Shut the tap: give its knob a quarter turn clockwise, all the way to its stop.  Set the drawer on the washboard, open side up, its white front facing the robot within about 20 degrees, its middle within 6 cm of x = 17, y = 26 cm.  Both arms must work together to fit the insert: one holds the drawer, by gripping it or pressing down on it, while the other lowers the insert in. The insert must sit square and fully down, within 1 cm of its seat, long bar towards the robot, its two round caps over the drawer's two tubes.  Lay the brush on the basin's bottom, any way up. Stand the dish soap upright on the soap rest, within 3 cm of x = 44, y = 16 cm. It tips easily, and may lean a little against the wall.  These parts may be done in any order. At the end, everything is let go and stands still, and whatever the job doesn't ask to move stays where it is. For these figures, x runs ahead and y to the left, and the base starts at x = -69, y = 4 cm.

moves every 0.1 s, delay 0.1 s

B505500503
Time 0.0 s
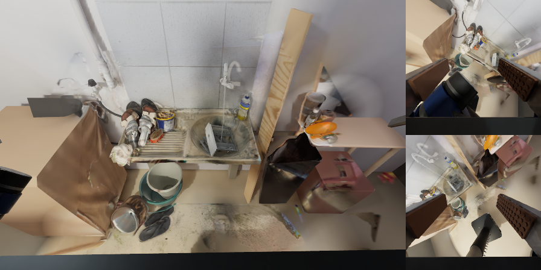C546 R615573321495582557576540449076 L379577316507568573585457532075 E500545

B510499503
B515499503
B518498503
B519498503
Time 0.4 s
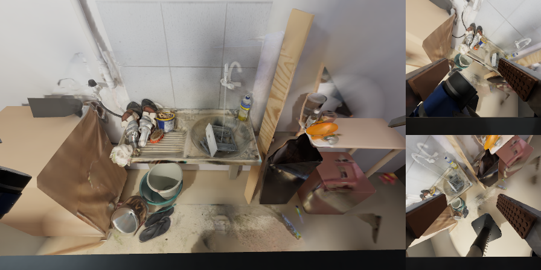C546 R614570325495582557576540449076 L378574320508568573585457531075 E500545

B519498503
B519498503
B519498503
B519497503
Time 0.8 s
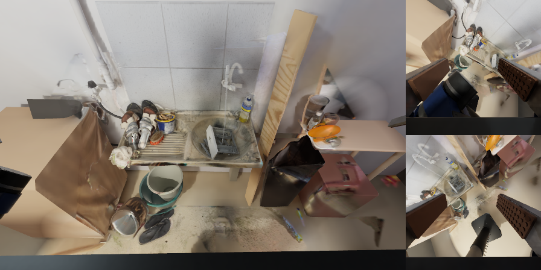C546 R614572321495582557576540449076 L378576316507568573585457532075 E500545

B519497503
B519497503
B519498503
B519498503
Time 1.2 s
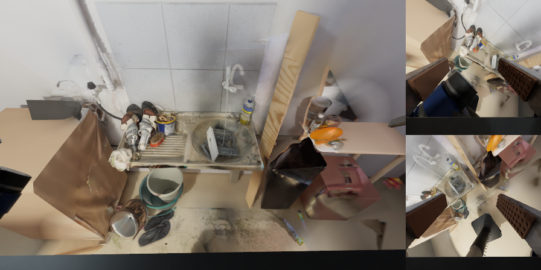C545 R615571322495582557576540449076 L379575317507568573585457531075 E500545

B519498503
B519498504
B519497504
B519497503
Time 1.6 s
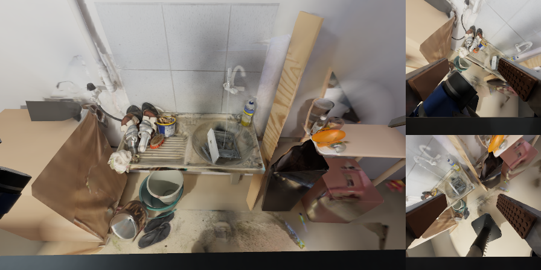C546 R615573322494582557577540450076 L379576315507568573584457532075 E500545

B519497503
B519498503
B519498503
B519498503
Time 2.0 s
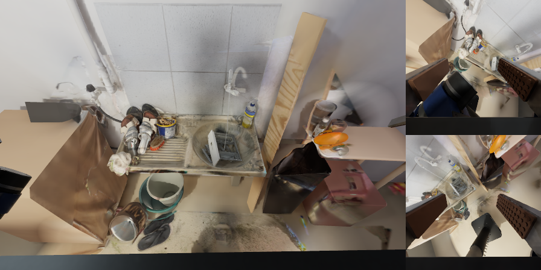C545 R616572320494582557577540450076 L380576312506568573584457533075 E500545

B519498503
B519497503
B518497503
B518497503
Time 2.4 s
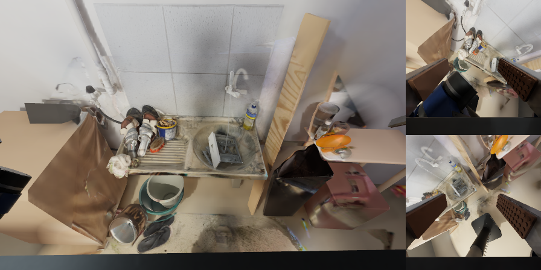C545 R616572323494582557577540450076 L380576315506568573584457533075 E500545

B518498503
B519498503
B519498503
B519498503
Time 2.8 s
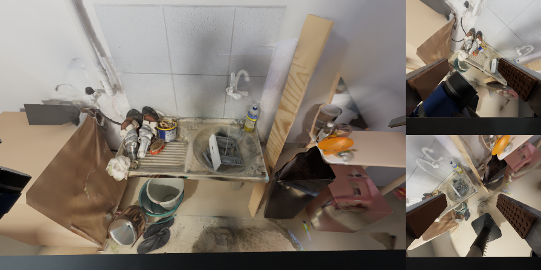C545 R614573322495582557576540449076 L378577317507568573585457532075 E500545

B519497503
B519497503
B519497503
B519498504
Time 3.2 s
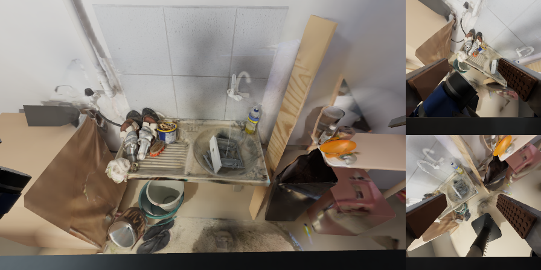C545 R613573318495582557576540449076 L377577314507568573585457532075 E500545

B519498504
B519498503
B519498503
B519497503
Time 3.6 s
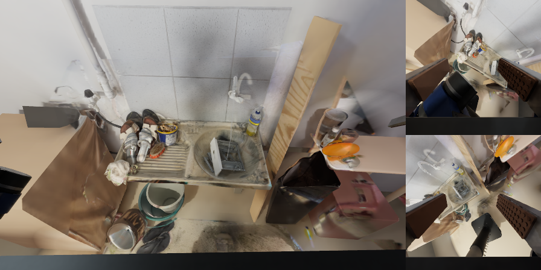C545 R616578318495582557576540449076 L379582314507568573585457532075 E500545

B519497503
B519497503
B519498503
B519498503
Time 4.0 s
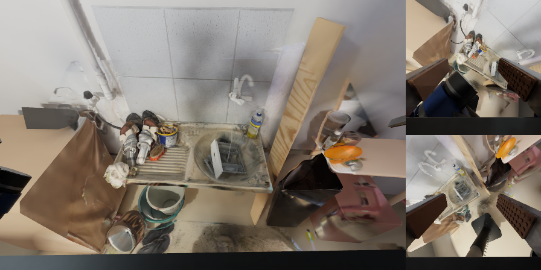C545 R615574319495582557576540448076 L379578316508568573585457531075 E500545

B519498503
B519498503
B519498503
B519497503
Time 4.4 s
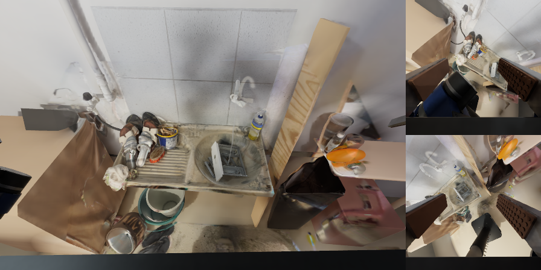C545 R613572322495582557576540449076 L377576318507568573585457531075 E500545

B519497503
B519497503
B519498503
B518498503
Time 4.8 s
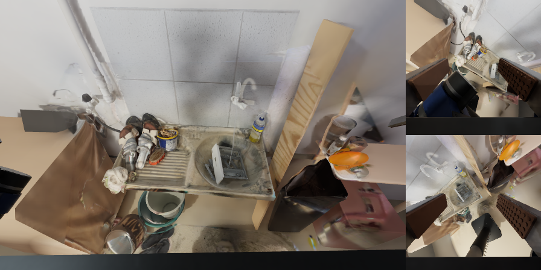C545 R617574318495582557576540449076 L381578313507568573585457531075 E500545

B518498503
B518498503
B519498504
B519497504
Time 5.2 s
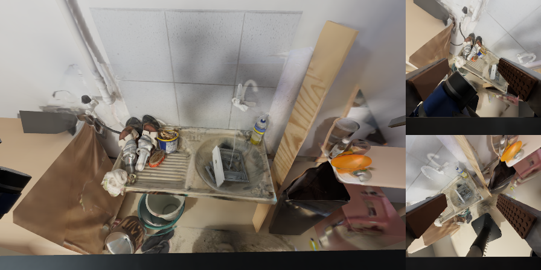C545 R614574322495582557576540449076 L378578317507568573585457532075 E500545

B519497503
B519497503
B519498503
B519498503
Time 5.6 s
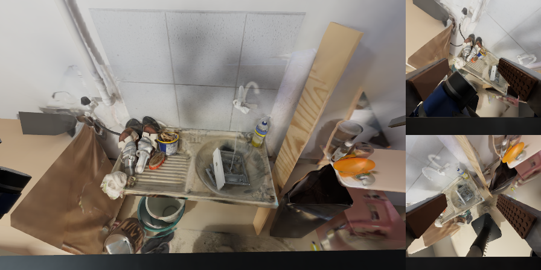C546 R619573318495582557576540449076 L383577314507568573585457531075 E500545

B519498503
B519498503
B519498503
B519498503
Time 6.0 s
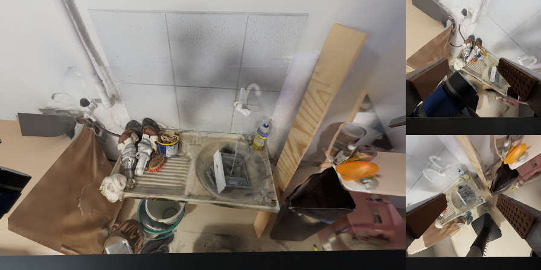C545 R614574321494582557577540450076 L378577314507568573584457532075 E500545

B519498503
B519498503
B519498503
B519498503
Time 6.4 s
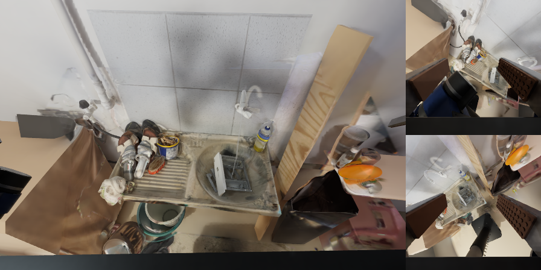C544 R616572323495582557576540448076 L380576320508568573585457531075 E500545

B519498503
B519498503
B519498503
B519498503
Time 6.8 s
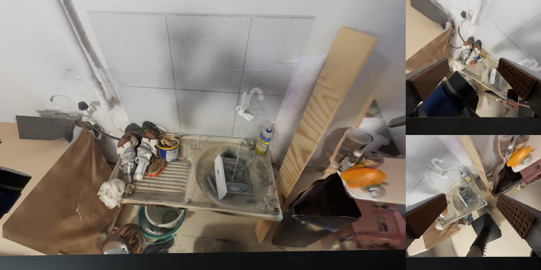C545 R611572317495582557576540448076 L375576314508568573585457531075 E500545

B519498503
B518498503
B518498503
B518498504
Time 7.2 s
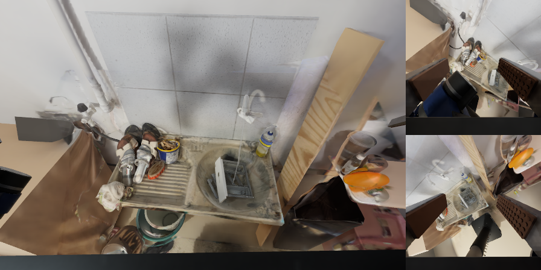C545 R616571322494582557577540450076 L380575315507568573584457532075 E500545

B519498503
B519498503
B519498503
B519498503
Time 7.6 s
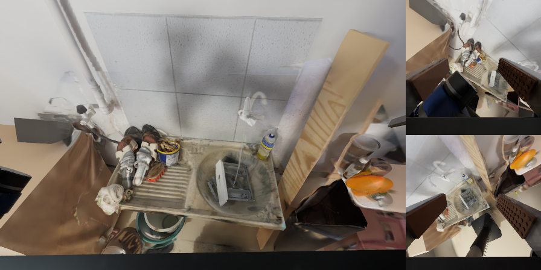C545 R614574323494582557577540450076 L378577316507568573584457532075 E500545

B519498503
B519498503
B519498503
B519498503
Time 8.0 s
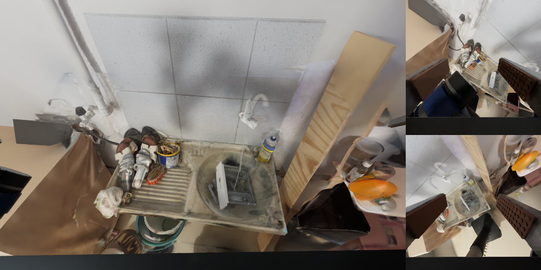C545 R614571325493582557577540451076 L378575314505568573584457534075 E500545

B519498503
B519499504
B519499503
B519499503
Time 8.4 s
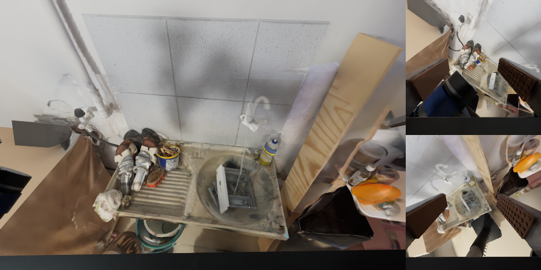C545 R612572318495582557576540449076 L376576313507568573585457532075 E500545

B519499503
B519499503
B519499503
B519499504
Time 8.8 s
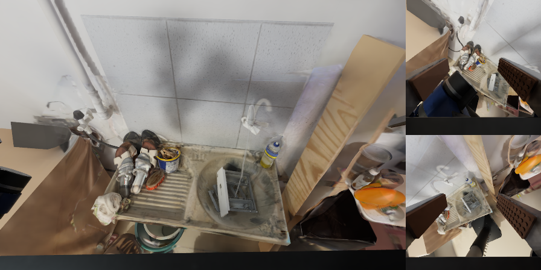C545 R614573322495582557576540449076 L378577317507568573585457532075 E500545

B519499503
B519499503
B519499503
B519499503
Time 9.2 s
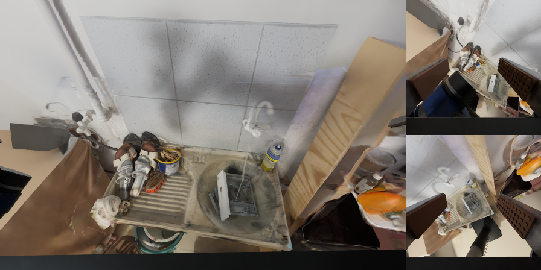C545 R615571322494582557577540450076 L379575314506568573584457533075 E500545

B519499503
B519499503
B519499503
B519499503
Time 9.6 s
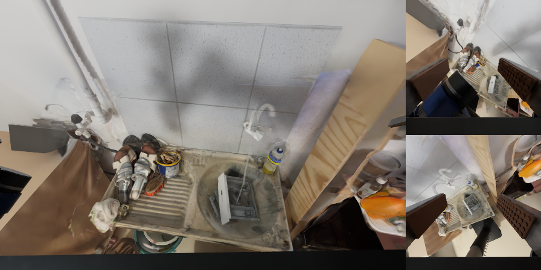C545 R617572323495582557576540449076 L380576319507568573585457531075 E500545

B519499503
B519499503
B519499504
B514499503
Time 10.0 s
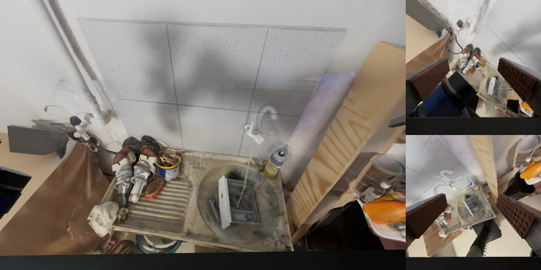C545 R612571323495582557576540449076 L376574319508568573585457531075 E500545

B509500502
hold
hold
hold
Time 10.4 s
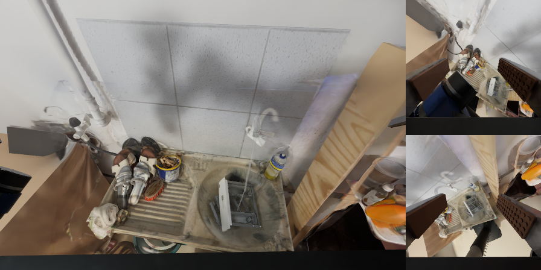C545 R612574320495582557576540449076 L376578316507568573585457531075 E500545

hold
R497503500497502503500 L499502501499497498500
R495506499495503505500 L497504501498494496500
R491511498491506509500 L495508501495488493500
R486515498487508514500 L493511503494484491500
R481520497481511517500 L494517499491483490500
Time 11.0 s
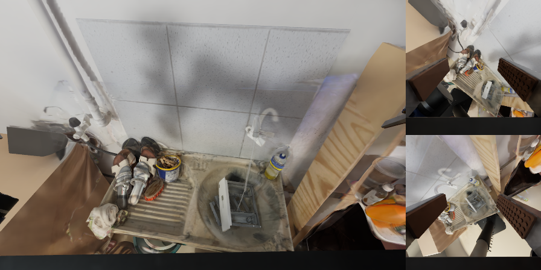C545 R609577320489587549567543439076 L374579317504570571575451545075 E500545

R477523498478515520500 L498516501492482487500
R474524499477518520500 L503520499490483486500
R472524499475520521500 L507521499490482484500
R468524500475520520488 L508523499489482483500
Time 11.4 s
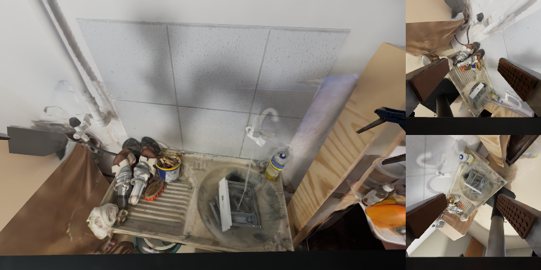C545 R597586320469592524535535413076 L375585319502577563546443568075 E500545

R465523502475521519488 L509524500488481482500
R463523502475521519488 L510525500487480481500
R461523502475521518500 L511527500487479480500
R460523501474521517500 L510528505486477480500
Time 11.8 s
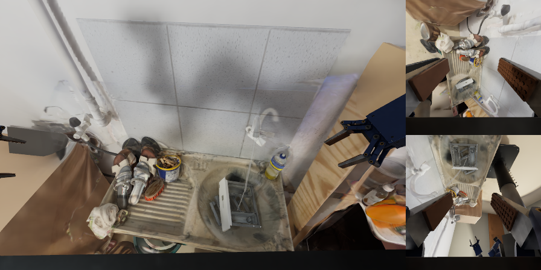C545 R580595322445584505497504400062 L381594320509585552505447585075 E500545

R460523500473521517500 L510530508485476480500
R462522500473520517500 L511534510486476480500
R464522499472520516500 L511536512486475480500
R468522500471521514500 L511540514485473480500
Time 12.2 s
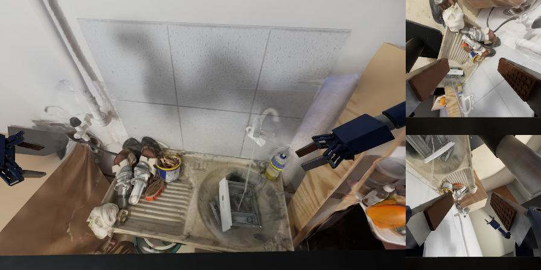C545 R563604324425566496470460413061 L387607327521589541457470585075 E500545

R472521501471521513500 L512542517485473480500
R478520503471521513500 L515546517486473480500
R483521506471521513500 L517548517487472481500
R488522509471521512500 L519548515487472481500
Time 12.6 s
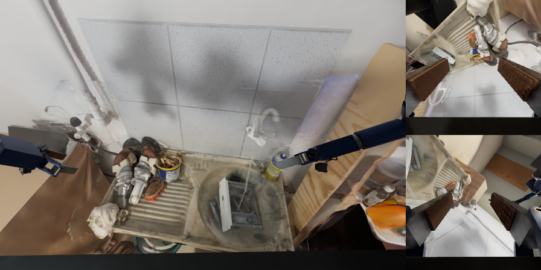C545 R551612326411547498460422452061 L393624337533587536420506560075 E500545

R492522511470521511500 L520548516487471481500
R497522515470521512500 L520548515487471481500
R501523519471521513500 L522546515488471482500
R507525524472521513500 L521544513488470483500
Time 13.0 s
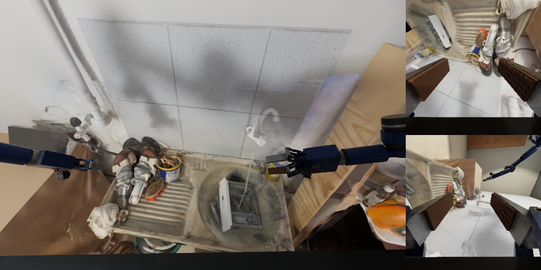C545 R548619332406531512469405504061 L400643345541583538409539514075 E500545

R511525526472522513500 L522542514488471483500
R514525529472522515500 L521542514487470483500
R517526532473522516500 L521541514487469484500
R521528534475522517500 L519540514487469486500
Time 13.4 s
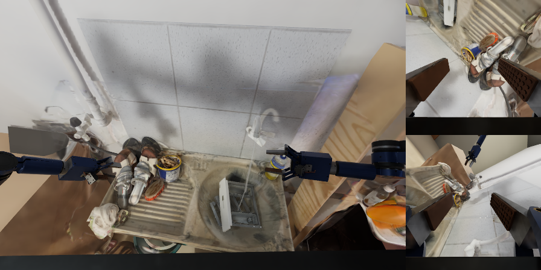C545 R553629345408520533500414550061 L408660353543579544428559464075 E500545

R523528535476521519500 L518540514487469487500
R524529534477521521500 L518541513486468486500
R525529533478521522500 L518541515487469487500
R525530529479519523500 L517541516488468489500
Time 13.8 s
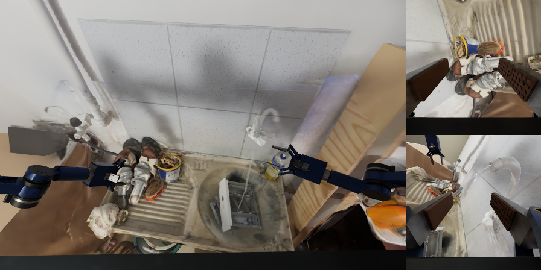C545 R564640362418509557543444570061 L415678361536580549470559425075 E500545

R524528526482518523500 L517541516488468489500
R519524520486515520500 L518541515488468489500
R515520514489511517500 L517540515489467491500
R510514509492508512500 L518539515490467492500
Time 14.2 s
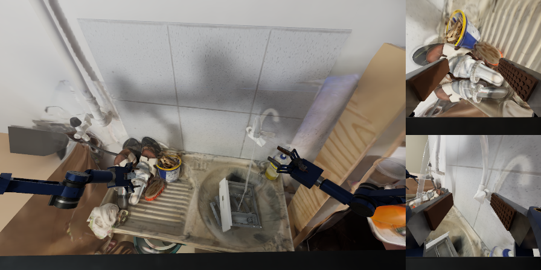C545 R574651373434501575573481565061 L419696368523584549522544413075 E500545

R506509506496505507500 L519538514490466492500
R502504503498502503500 L519534510492467493500
L522529506493468494500
L519523503494474496500
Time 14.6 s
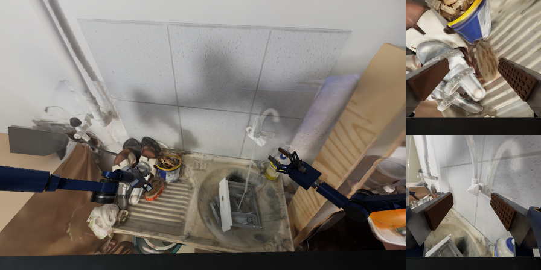C545 R576654375439500579579492561061 L425712374507589545569528434075 E500545

L517518502496479497500
L512512501497485498500
L509508500498492498500
L504504500499496499500
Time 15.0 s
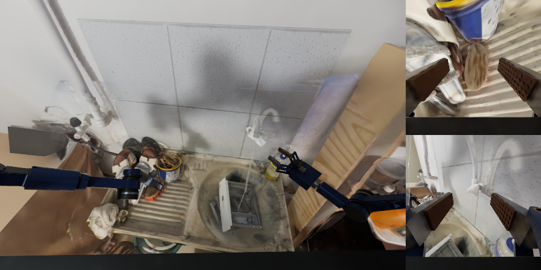C545 R576654375439500579579492561061 L431719375499591540586521453075 E500545

hold
hold
hold
hold
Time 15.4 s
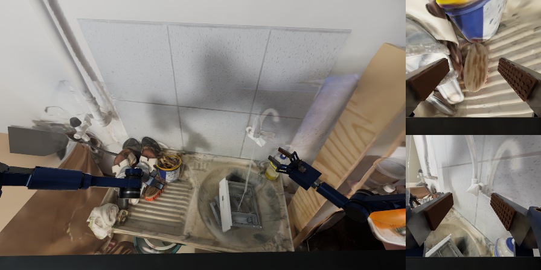C545 R576654375439500579579492561061 L431720375498592540588521457075 E500545

R496500507 L502509502500502500500
R491499514 L504519504500504500500
R487498519 L505523505500504500500
R484498523 L505525505500504500500
R485498521 L503521506
